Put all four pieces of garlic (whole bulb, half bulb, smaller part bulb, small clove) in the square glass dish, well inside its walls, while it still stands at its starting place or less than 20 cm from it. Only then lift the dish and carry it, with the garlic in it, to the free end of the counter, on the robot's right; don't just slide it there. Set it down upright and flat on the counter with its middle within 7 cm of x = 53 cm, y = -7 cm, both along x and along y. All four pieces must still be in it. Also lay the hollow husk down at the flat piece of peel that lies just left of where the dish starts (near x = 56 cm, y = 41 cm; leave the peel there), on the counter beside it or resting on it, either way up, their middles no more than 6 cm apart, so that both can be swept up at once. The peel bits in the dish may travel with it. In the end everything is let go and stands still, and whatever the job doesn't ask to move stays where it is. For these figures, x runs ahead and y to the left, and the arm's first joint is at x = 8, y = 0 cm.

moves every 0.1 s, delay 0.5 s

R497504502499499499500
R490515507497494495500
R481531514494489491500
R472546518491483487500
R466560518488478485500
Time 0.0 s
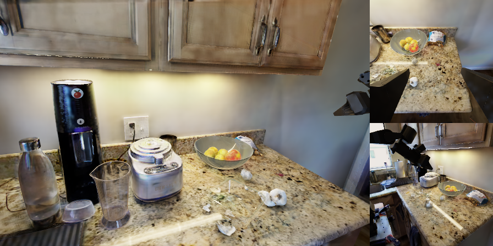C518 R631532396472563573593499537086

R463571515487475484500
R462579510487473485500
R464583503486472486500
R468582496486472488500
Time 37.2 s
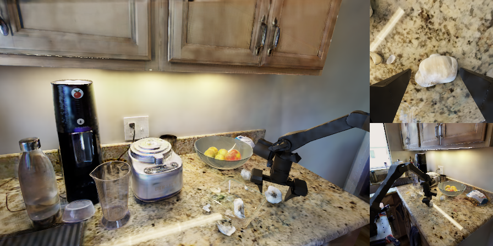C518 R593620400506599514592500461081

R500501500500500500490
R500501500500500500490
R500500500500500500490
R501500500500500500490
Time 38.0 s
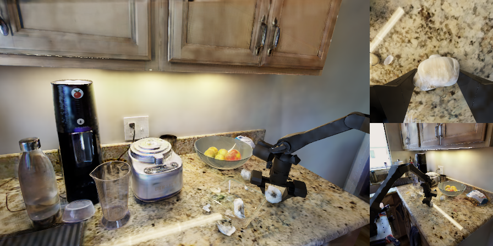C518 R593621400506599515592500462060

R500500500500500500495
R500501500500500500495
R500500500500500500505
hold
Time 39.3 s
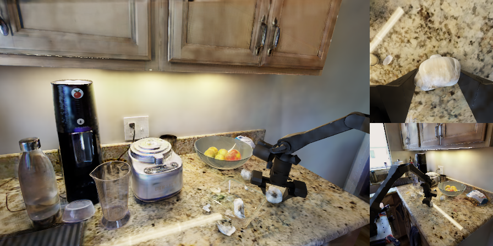C518 R593621400506599514592500461056

R500484500503482501500
R499485500503482501500
R499485500503482500500
R499484500503482500500
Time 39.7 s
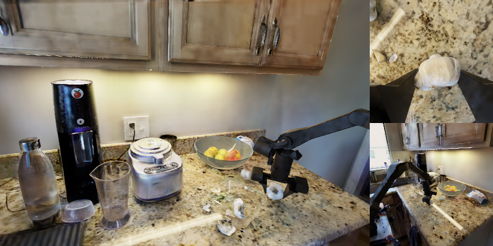C518 R593617400506599515593500462056

R499485500503482501500
R500485500503483501500
R499491500502490501500
R499496500501497500500
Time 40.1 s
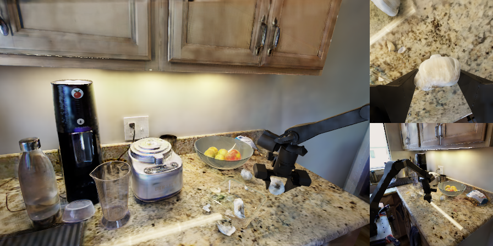C518 R593611400501598519599502485056

hold
hold
hold
hold
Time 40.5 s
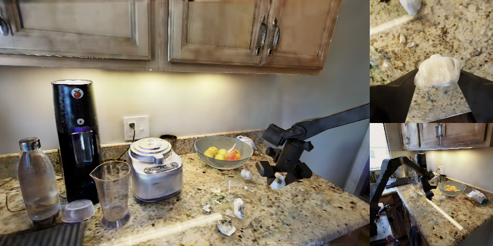C518 R594605401495597522600503509056

hold
R497500500500497500500
R487499500500491501500
R473498499501483501500
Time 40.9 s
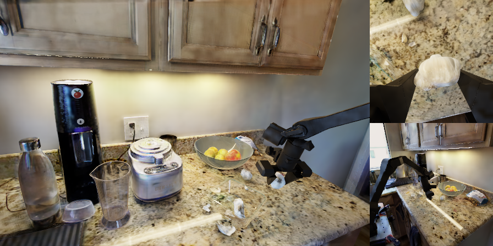C518 R593605401495597522599503510056

R459498498501476501500
R449497496502470501500
R445497492503467501500
R442498488504464502500
R442498484505463502500
R445499481505465502500
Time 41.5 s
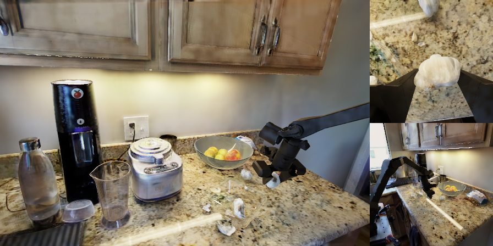C518 R586604401491597522597503525056

R451498480505468502500
R460499481505473502500
R470500484504479502500
R482500491502487502500
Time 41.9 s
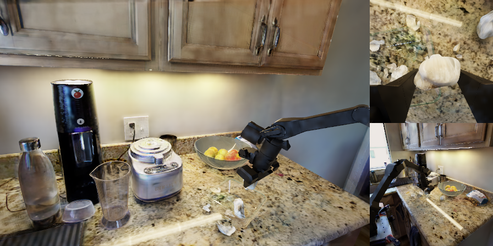C518 R565604398479596518575504566056

R493500496501495501500
hold
hold
hold
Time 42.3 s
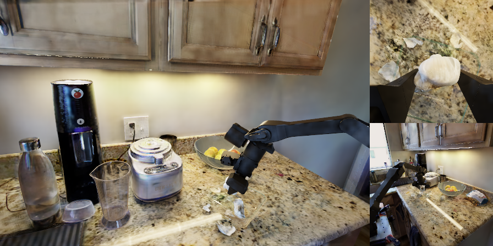C518 R547604390470594513541500591056

R499498500
hold
hold
hold
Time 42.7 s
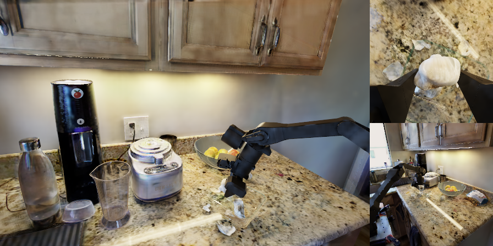C518 R544605389468594512533500594056

hold
R500506501
R500512501
R499515500
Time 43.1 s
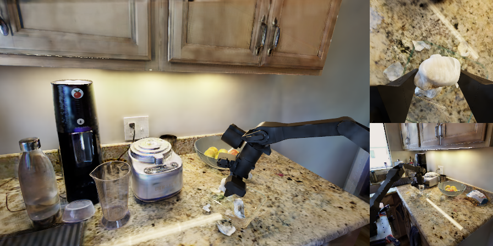C518 R544604389467594512533500594056

R499517500
R499512500
R499513499
R499514500
R499516500
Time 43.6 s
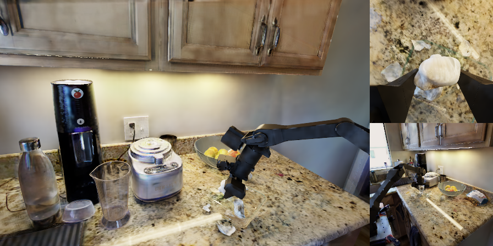C518 R544607389467594512533500594056

R500515501
R499513499
R499509500
R500507501
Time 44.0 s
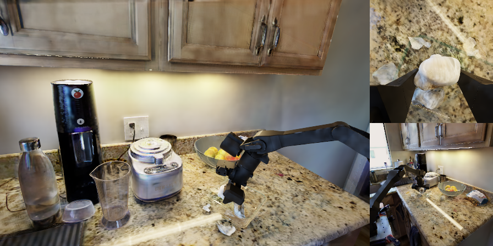C518 R543612389467594512534500594056

R500504500500500500514
R501502500500500500512
R500500499500500500508
hold
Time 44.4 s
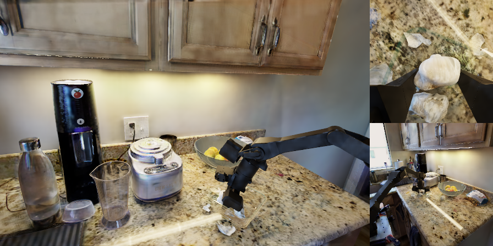C518 R543618389467594512534500594056

R499497500
R499494501
R500490499
R500486499
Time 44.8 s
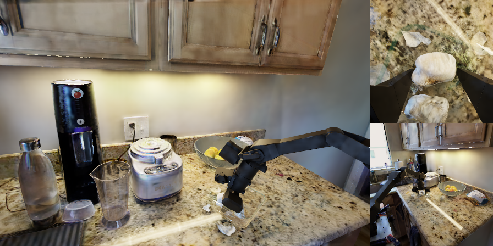C518 R543619389467594512534500594069

R501484500
R500484500
R499485499
R500485499
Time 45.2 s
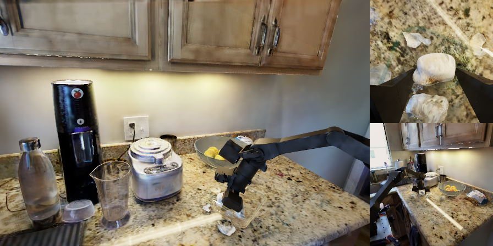C518 R543618389467594512534500594067

R501485500
R501491500
R500491499499500500507
R500488499500500500507
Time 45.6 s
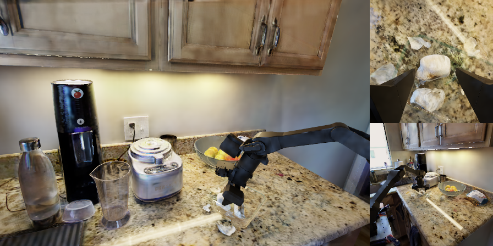C518 R543612389467594512534500594067

R500491500
R501498499
hold
hold
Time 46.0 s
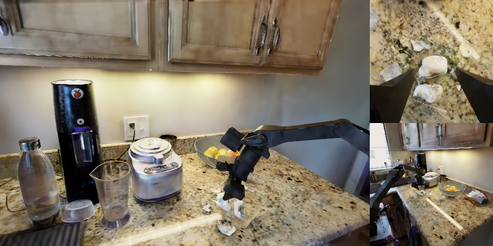C518 R543607389467594512534500594068

hold
hold
R507501510500503500500
R526502539501513502500
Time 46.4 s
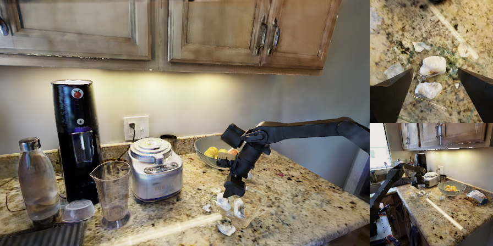C518 R543604389467594512534500594074

R553502570503524505500
R577502587504531507500
R588502582505532507500
R582502564504528506500
R556502538503519503500
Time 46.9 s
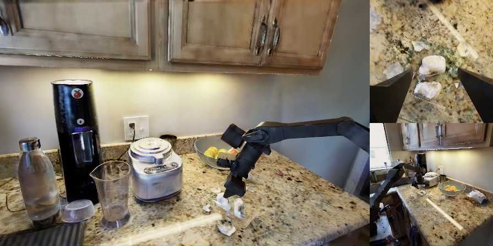C518 R545604391467594513537500593074

R524500515501508501500
R503499502
R498499499
hold
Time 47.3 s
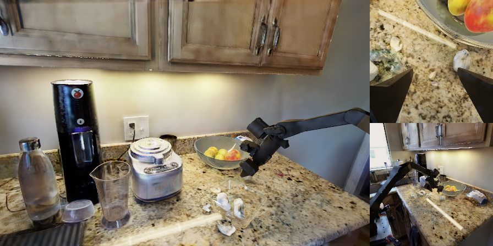C518 R575605423469589532571499571074

hold
hold
R498504503
R496509505
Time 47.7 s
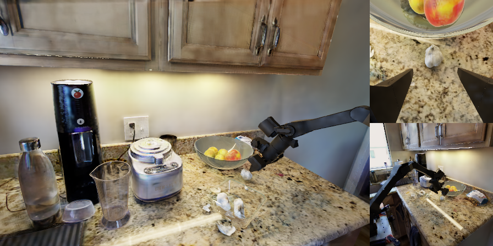C518 R584606429471588537579500562074

R496514506
R496515506
R497514507
R496512506500501500500
R496513505
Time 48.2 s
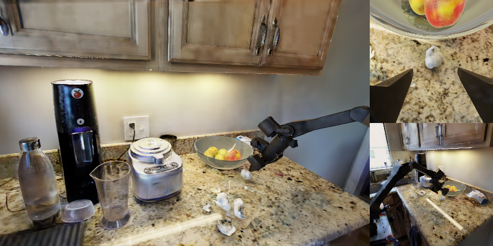C518 R584606430471588537579500562074

R496513505
R496514506
R496515506
R496514506
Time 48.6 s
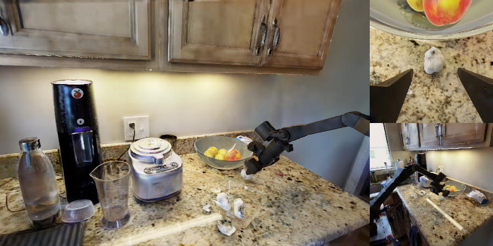C518 R582612432471588537579500562074

R496512505500501500500
R497509504
R498507503
R500504502500500500495
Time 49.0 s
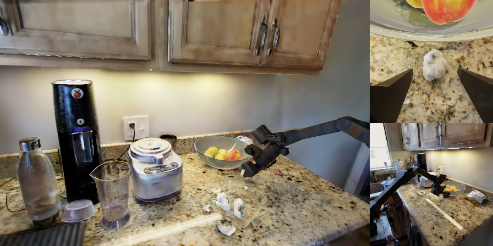C518 R581617434471588537579500561074

R500503500500500500495
R501502499500500500490
R500501500500500500490
R500501499500500500495
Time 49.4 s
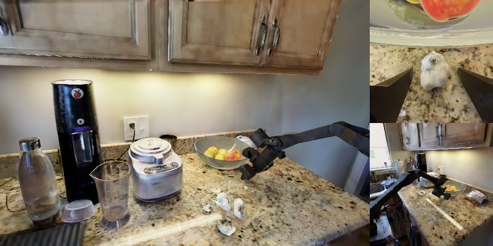C518 R579621436471588538580500561074

R500499500500500500490
R501501499499500500490
R500500501500500500490
R500501500500500500490
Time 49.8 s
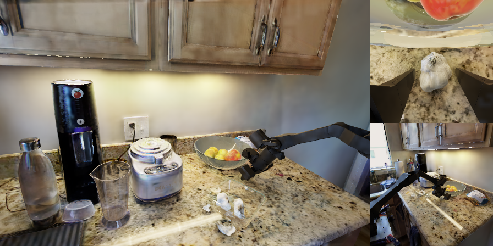C518 R579622436471588538580500561059

R501502500500500500490
R499500499500500500490
R500501499500500500495
R500500500500500500495
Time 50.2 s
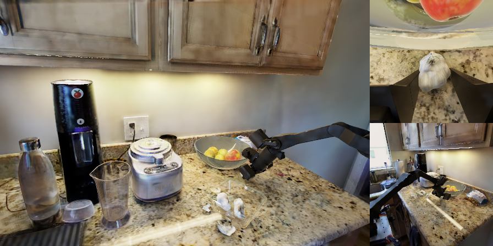C518 R579621436471588538580500561045

R500498499500500500495
R501496499500500500505
R502492496
R502486496
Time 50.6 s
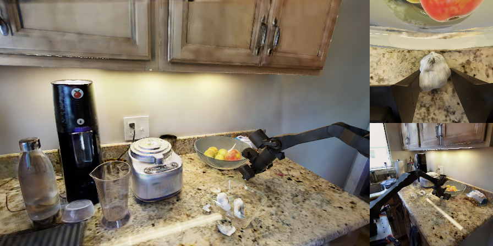C518 R579621436471588538580500561042

R502484495
R501484494
R502485495
R501488496
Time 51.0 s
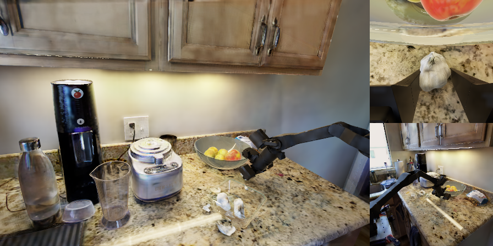C518 R579621436471588538579500561041

R501487496
R501488495
R501485495
R502484495
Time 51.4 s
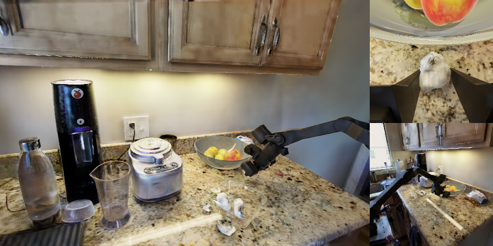C518 R580615434471588538579500561041

R502485495
R502487496
R500493498
R500497500
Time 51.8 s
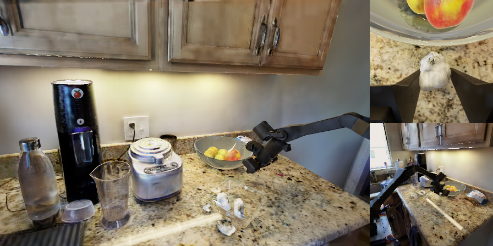C518 R581610432471588538579500561041

hold
hold
hold
hold
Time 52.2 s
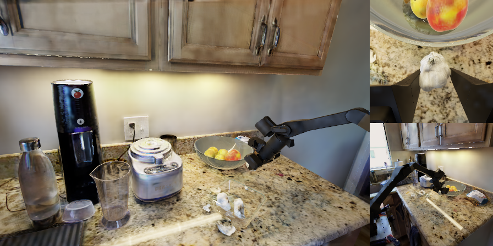C518 R581605431471588538579500561041

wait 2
R496501494498499499500
R487502478495496496500
R476502457491492493500
R470503438488488489500
R470499428487486487500
R476498426487485486500
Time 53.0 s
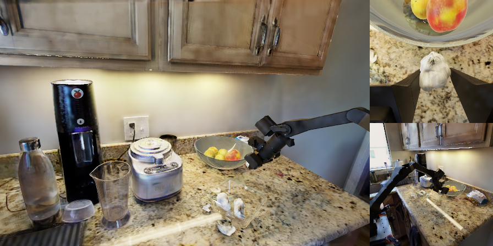C518 R581605431471588537579500561041

R483496431488487487500
R490494445491489489500
R495495465494493492500
R499499486498497496500
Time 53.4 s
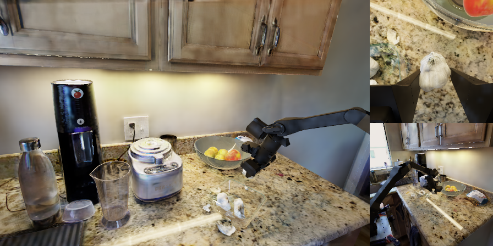C518 R572605412478595522571500570041

R500500498
hold
hold
hold
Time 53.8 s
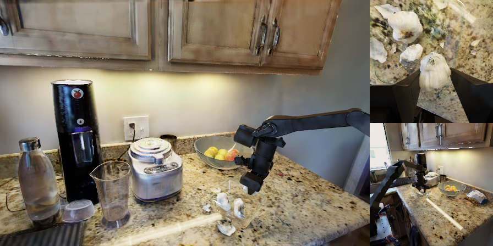C518 R566603387492600505558500582041

hold
hold
hold
R501506499
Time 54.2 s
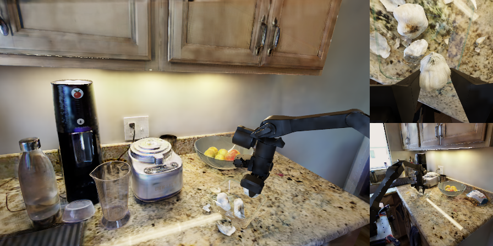C518 R566603385494600504557500582041

R501511499
R500516499
R500515499
R500516498
R500516498
R500516499
R500516499
R500515499
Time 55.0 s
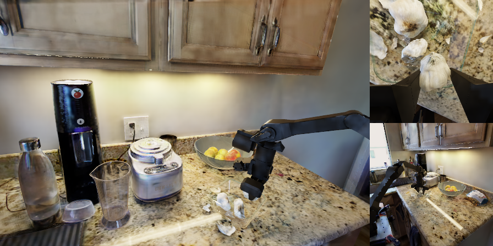C518 R566607385494600505557500582041

R501516499
R500512499
R500509499
R499503500500500500514
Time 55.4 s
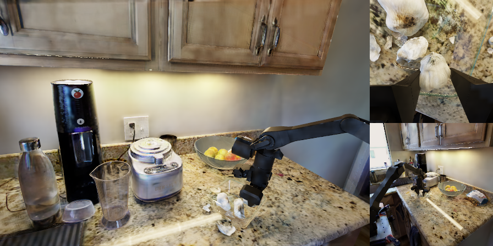C518 R566613384494600505557500582041

R500502499499500500512
R500500500500500500508
hold
R500498500
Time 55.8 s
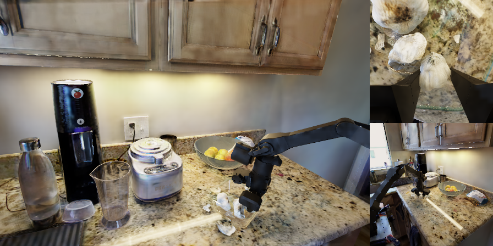C518 R566618384494600505557500582041

R500496500
R501490500
R501486499
R500484499
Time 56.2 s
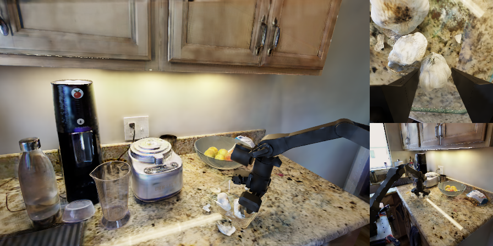C518 R566619384494600504557500582052

R500484500
R500486500
R500485500
R500486499
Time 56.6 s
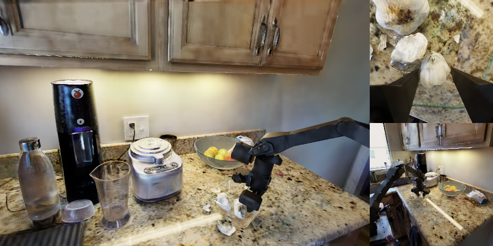C518 R566616384494600504557500582052

R500486499500500500495
R501485500500500500495
R500490500500500500495
R500497500
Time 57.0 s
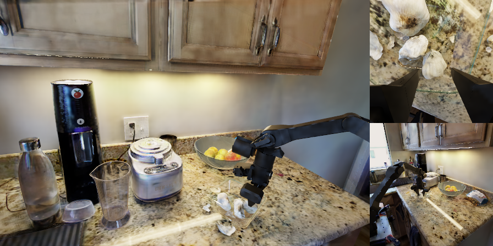C518 R566610384494600504557500582052

hold
hold
hold
hold
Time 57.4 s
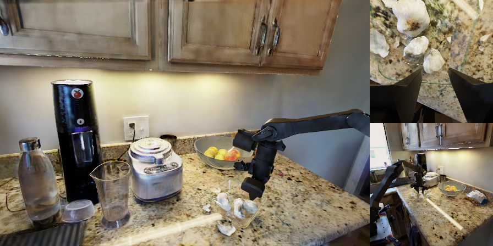C518 R566605384494600504557500582045

R501501506500504501500
R505502524501515505500
R511503544501527509500
R517503559501536511500
R520501561501537512500
R521501552501532511500
R515501535501521507500
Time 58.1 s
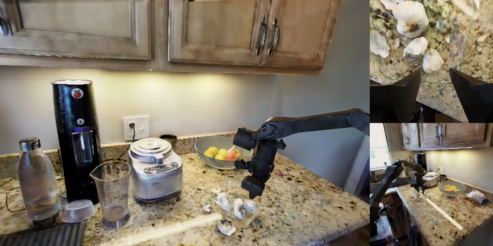C518 R567604386493600505560500580046

R506501514500509503500
R500500502
hold
hold
